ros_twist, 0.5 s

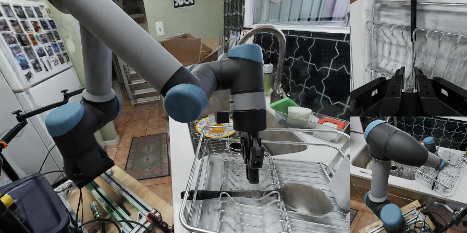R 209 -518 342, -36 -26 -90, 73 52 -44, 15. Camera -121 -622 692, 62 63 -47, 66 -74 -13

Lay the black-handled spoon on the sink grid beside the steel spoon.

twist: {linear: {x: -0.017, y: -0.011, z: -0.043}, angular: {x: -0.02, y: 0.00, z: 0.00}}
gripper: {position: 0.015}
